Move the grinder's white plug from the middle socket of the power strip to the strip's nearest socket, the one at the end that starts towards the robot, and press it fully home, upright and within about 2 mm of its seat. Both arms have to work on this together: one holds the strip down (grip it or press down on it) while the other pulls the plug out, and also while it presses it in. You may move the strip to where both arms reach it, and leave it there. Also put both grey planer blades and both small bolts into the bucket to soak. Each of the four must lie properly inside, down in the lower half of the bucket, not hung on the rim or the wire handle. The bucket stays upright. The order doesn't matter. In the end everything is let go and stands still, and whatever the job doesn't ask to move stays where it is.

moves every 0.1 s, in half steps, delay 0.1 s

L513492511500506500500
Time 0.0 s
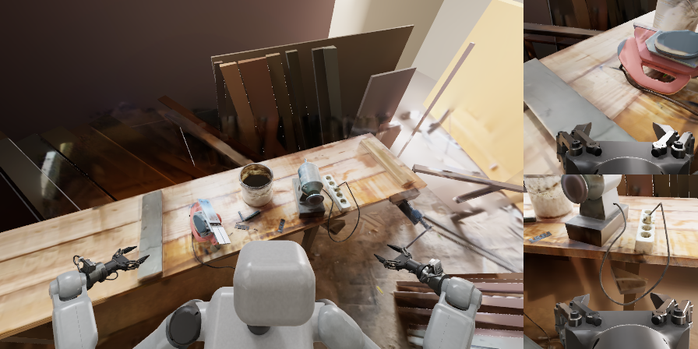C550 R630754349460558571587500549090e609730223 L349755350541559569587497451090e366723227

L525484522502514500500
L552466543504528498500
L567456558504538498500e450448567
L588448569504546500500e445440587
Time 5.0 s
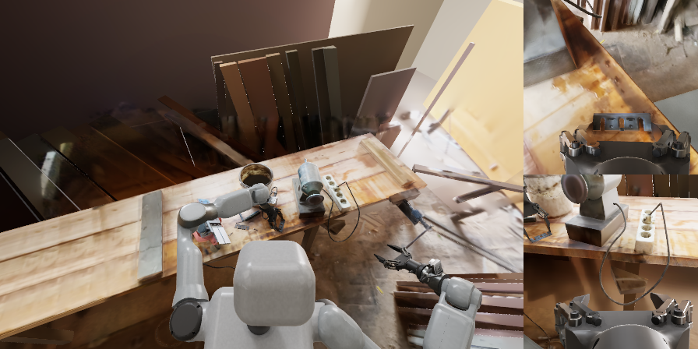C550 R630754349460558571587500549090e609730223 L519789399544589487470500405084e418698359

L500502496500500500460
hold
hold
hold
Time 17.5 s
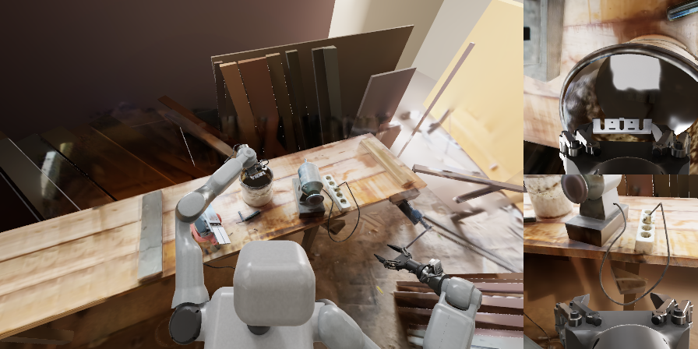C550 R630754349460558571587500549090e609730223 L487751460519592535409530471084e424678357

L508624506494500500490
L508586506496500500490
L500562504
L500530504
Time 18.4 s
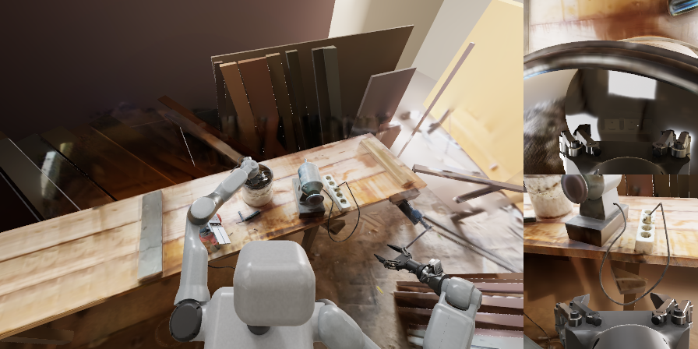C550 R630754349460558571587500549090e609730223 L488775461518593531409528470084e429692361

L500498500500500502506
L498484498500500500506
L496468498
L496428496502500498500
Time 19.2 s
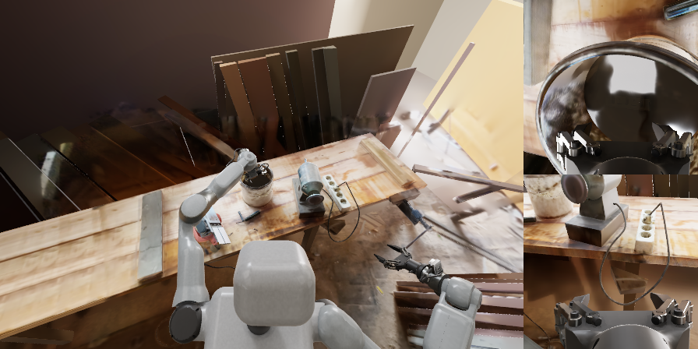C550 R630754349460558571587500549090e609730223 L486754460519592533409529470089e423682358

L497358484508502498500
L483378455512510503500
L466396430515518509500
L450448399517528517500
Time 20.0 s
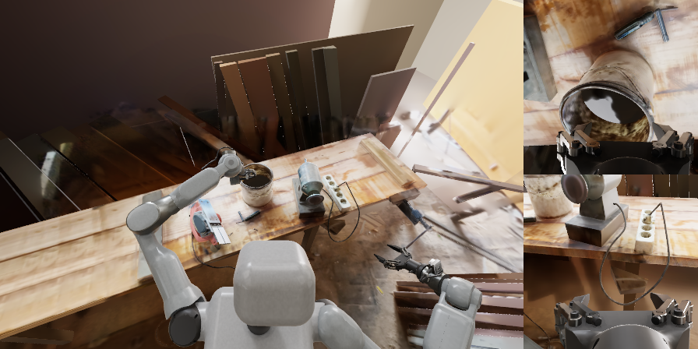C550 R630754349460558571587500549090e609730223 L471725433517588545402519501089e391666339

L451566381494546526500
L454582391486548525500
L454588399482548525500
L439596408478546531500
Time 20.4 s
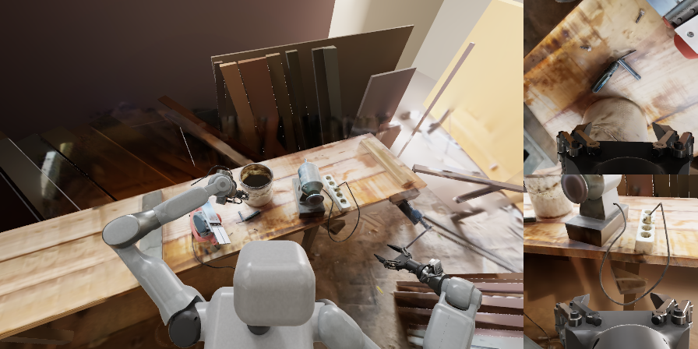C550 R630754349460558571587500549090e609730223 L464739411517592535406505533089e382661328

L427610412472546534500e643344454
L423624413466546536500e642404498
L431624422464546534500e620460535
L449608441466536528500
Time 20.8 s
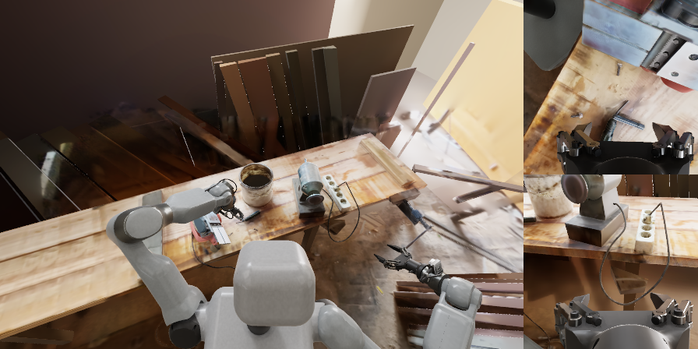C550 R630754349460558571587500549090e609730223 L454760395506599513422496563089e404637323

L470594458471530522500
L482570473479522515500e567520550
L487548483485514511500e562510534
L488522495494506508500
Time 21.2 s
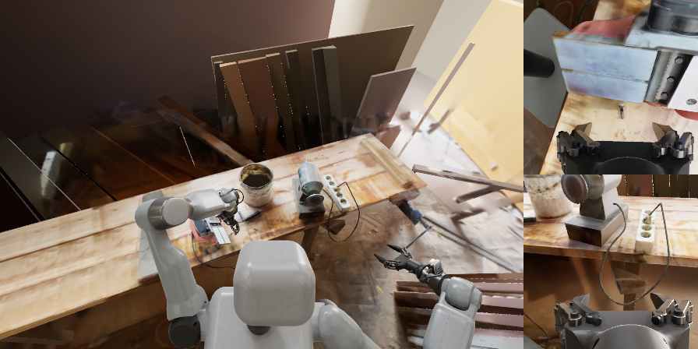C550 R630754349460558571587500549090e609730223 L449777386493600495437500578089e418639332

L496508500
hold
hold
hold
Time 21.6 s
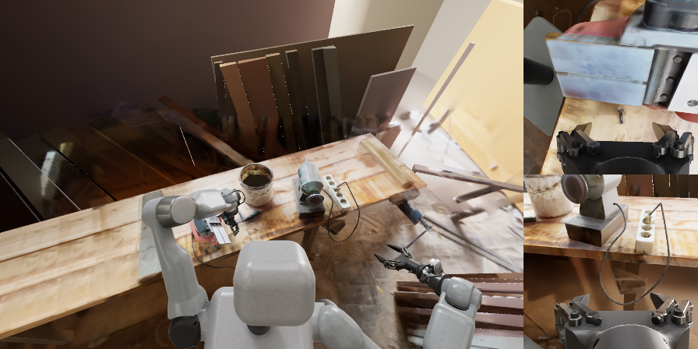C550 R630754349460558571587500549090e609730223 L448778386491599493438500579089e421640334

hold
L498512498500502500460
L496524496500502500460
L494538494500502500460
L494546492500502500461e517516519
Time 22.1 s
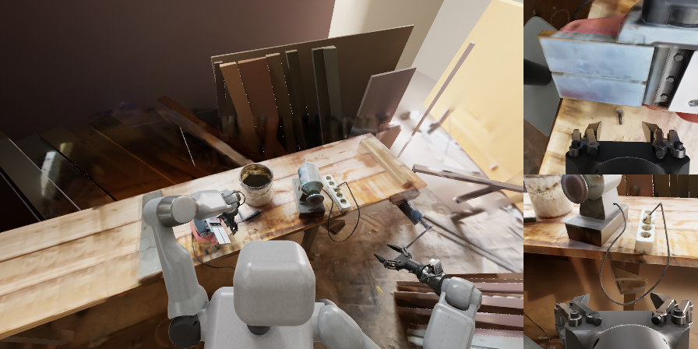C550 R630754349460558571587500549090e609730223 L448781386491599494439499579055e421641335

L496540492498502500473e519512517
L496528494498500500485
L498514498
L500504500
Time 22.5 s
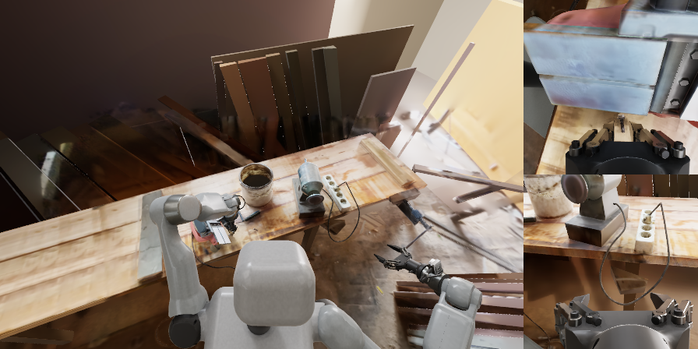C550 R630754349460558571587500549090e609730223 L447788385491599493440500580023e423643338

hold
hold
L500500500500500500477
L500500500500500500477
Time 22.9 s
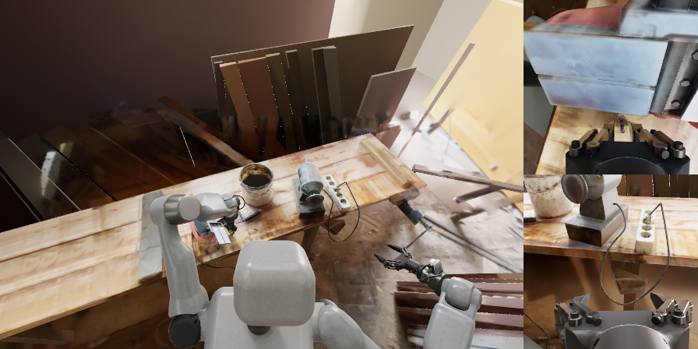C550 R630754349460558571587500549090e609730223 L447788385491599493440500580018e423644338

L500500500500500500486
L500500500500500500491
L500500500500500500491
L500500500500500500491
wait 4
L502484502
L504468504502502500491
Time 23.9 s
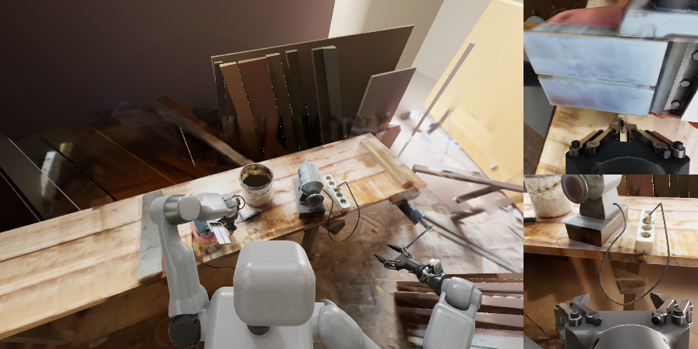C550 R630754349460558571587500549090e609730223 L447788385491599493440500580010e423643338

L511432519512504497491
L519410525518506493491
L526390542529510488491
L531384550537514484491
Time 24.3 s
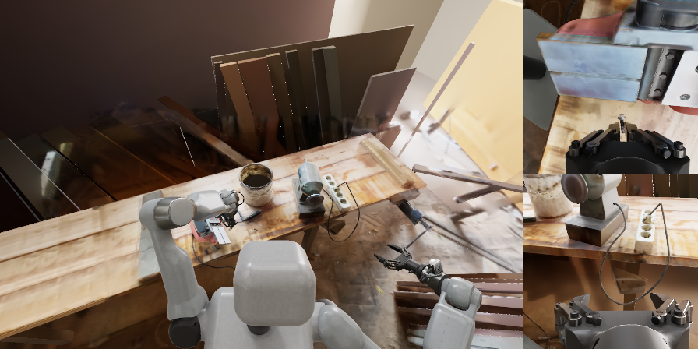C550 R630754349460558571587500549090e609730223 L449774389495600503442494581010e420636330

L534382560537514484491
L540386563535514484491
L546394575531514484491
L547400581527514486491
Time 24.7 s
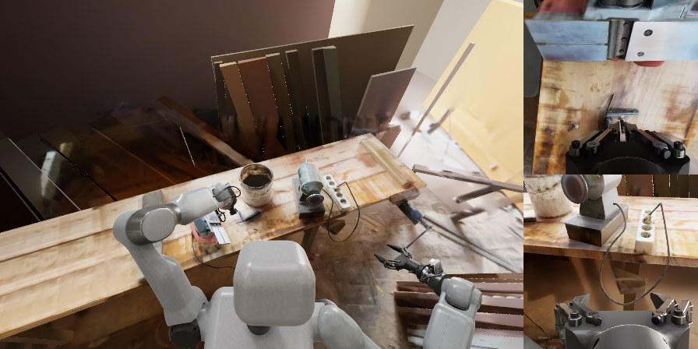C550 R630754349460558571587500549090e609730223 L457752402507596527449480583010e414629317

L553410593523514485491
L556416602521512485491
L558434610513512487491
L561446612507512490491
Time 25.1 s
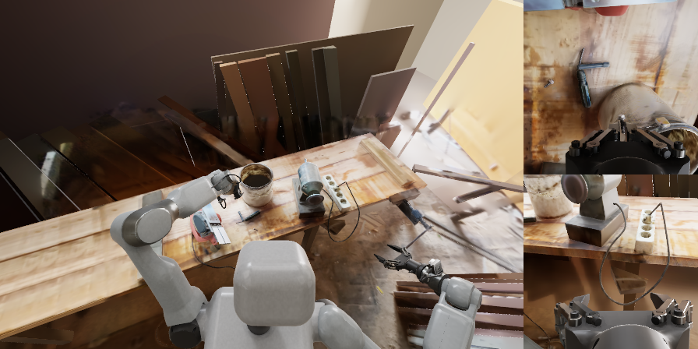C550 R630754349460558571587500549090e609730223 L467735420520590540454473585010e413630318

L563462620500510492491e535554588
L565472624496510494491e544570599
L563502622492508494491
L563520620490508495491
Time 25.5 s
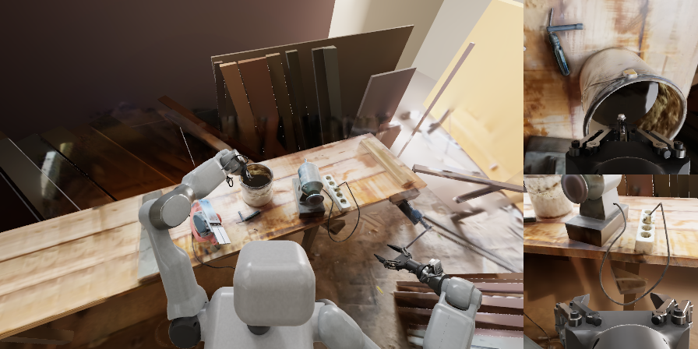C550 R630754349460558571587500549090e609730223 L480730442527589536460477589010e421641334

L545568589490504499491
L526602564494500504491
L512628531494500506491e517594553
L511634517496500506491e505590544
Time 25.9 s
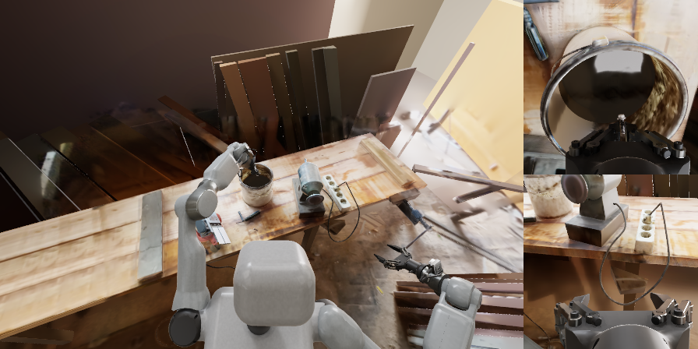C550 R630754349460558571587500549090e609730223 L488745457527592529463482591010e435660351

L514618509494500502491
L512608505
L508576506498500502491
L502554504
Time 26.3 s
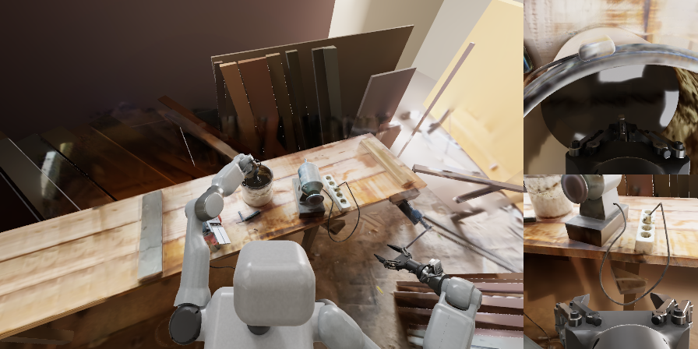C550 R630754349460558571587500549090e609730223 L490768459526593526464484592010e436674357

L504522504
L500506502e494514504
Le494508502
L504498500
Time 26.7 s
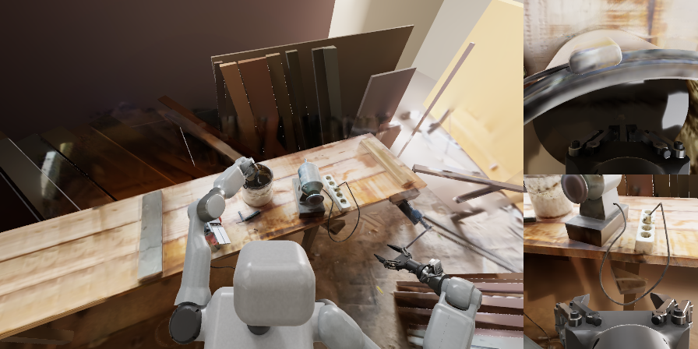C550 R630754349460558571587500549090e609730223 L490773459525593526464484592010e437678358

hold
hold
hold
hold
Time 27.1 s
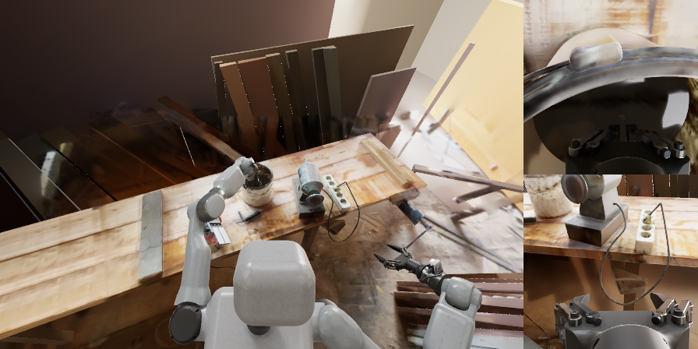C550 R630754349460558571587500549090e609730223 L490773459525593526464484592010e437679359

L500500500500500500514
L500498500498500500513
L500480498500500500511
L498464498
L494422496504500496500e469458486
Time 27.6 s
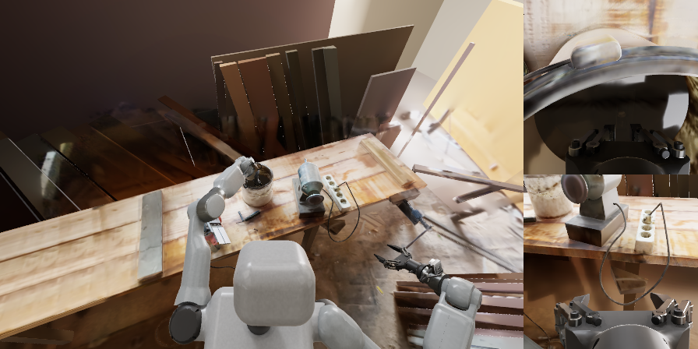C550 R630754349460558571587500549090e609730223 L490771459525593526464484592021e436677358

L494394494504500494500e461446480
L494366492504500494500
L499356488504502494500
L492358467503490490500
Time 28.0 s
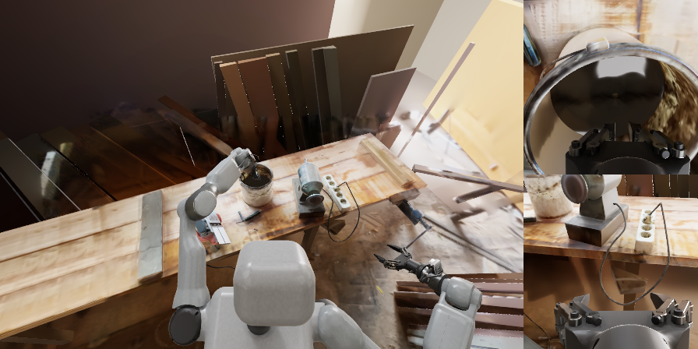C550 R630754349460558571587500549090e609730223 L489750458528592528463483591021e429667354

L487368445501476488500
L493410407495462484500
L501448384489452481500
L502486368483450481500e478398407
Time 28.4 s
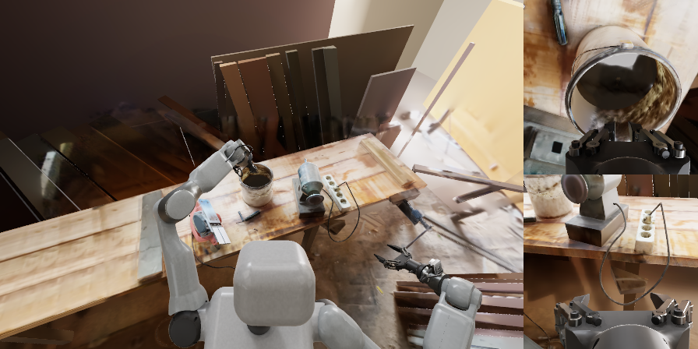C550 R630754349460558571587500549090e609730223 L486726444531589535437492577021e418648340

L493500375483446487500e496406406
L481516387483440489500e501426418
L484526391481440489500e508440428
L485538407481442491500
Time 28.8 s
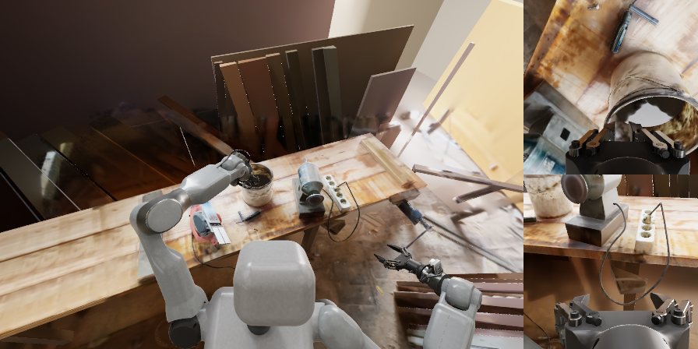C550 R630754349460558571587500549090e609730223 L486726426528589536414506551021e416635327

L489544421480444493500
L490552435480444495500
L489556445480444497500e501508512
L491564453478444499500e484528537
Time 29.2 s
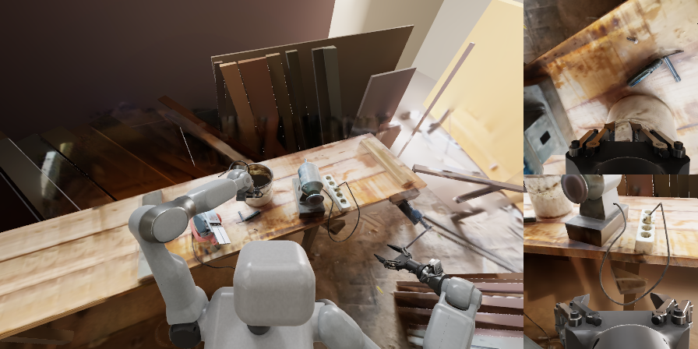C550 R630754349460558571587500549090e609730223 L483735412518593533402516509021e423628320

L503572454476446493500
L504576460476446495500
L498578468476444499500e499546558
L496580474478444499500e484564569
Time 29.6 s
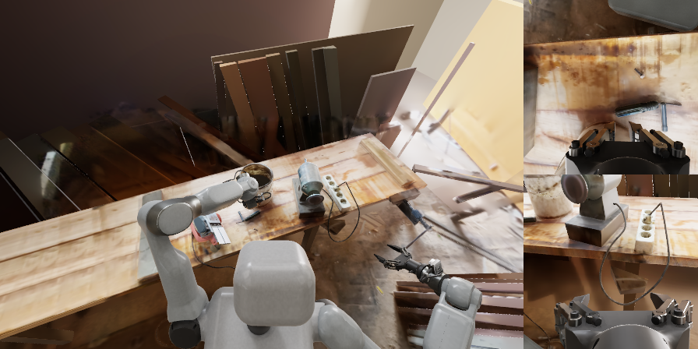C550 R630754349460558571587500549090e609730223 L482749403509597523407516466021e423633327

L506580470476444495500
L504578470476444495500
L501576476478444497500e489570557
L495572478478448499500e475576557
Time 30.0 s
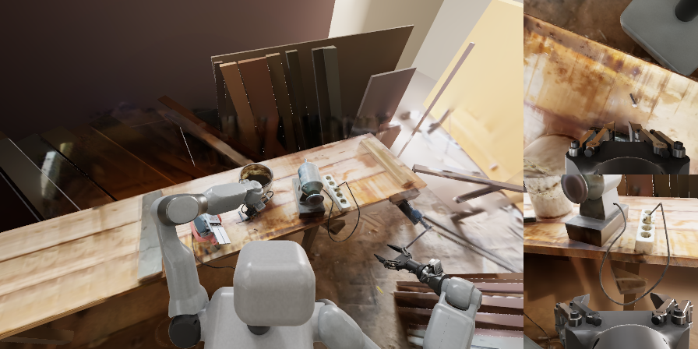C550 R630754349460558571587500549090e609730223 L481765397504599509430509430021e423644339

L505568476478454495500
L505546486486466495500
L500532494492476498500
L500514500498488500500e483526513
